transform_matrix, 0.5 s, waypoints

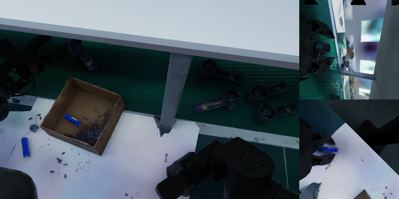R 215 -254 16, -14 14 -98, 73 68 0, 43. L 633 251 129, 93 -32 -18, -33 -94 0, 82. Camera 120 -183 770, 45 8 -89, 17 -99 0
right matrix: -0.670 0.729 -0.137 0.215 0.715 0.684 0.143 -0.254 0.198 -0.002 -0.980 0.016; gripper: 0.043
left matrix: 0.170 -0.327 0.930 0.633 -0.056 -0.945 -0.322 0.251 0.984 0.003 -0.179 0.129; gripper: 0.082

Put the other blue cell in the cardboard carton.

right matrix: -0.671 0.730 -0.132 0.218 0.715 0.684 0.146 -0.253 0.197 0.003 -0.980 0.016; gripper: 0.000
left matrix: 0.169 -0.327 0.930 0.633 -0.056 -0.945 -0.323 0.251 0.984 0.002 -0.178 0.129
